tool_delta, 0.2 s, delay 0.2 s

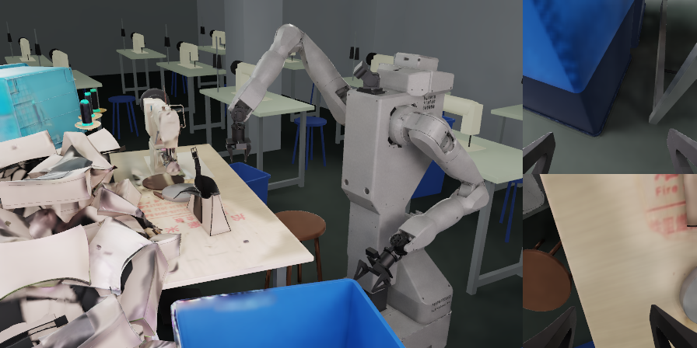R -100 683 2057, 0 100 1, -99 0 -17, 57. L 386 1012 1576, -70 54 -46, -55 0 84, 89. Base. Head -46 48. Camera 879, 0 34 94, 100 0 0

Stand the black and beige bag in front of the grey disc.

R500500500500500500501 L500500500500500500500 B518506522
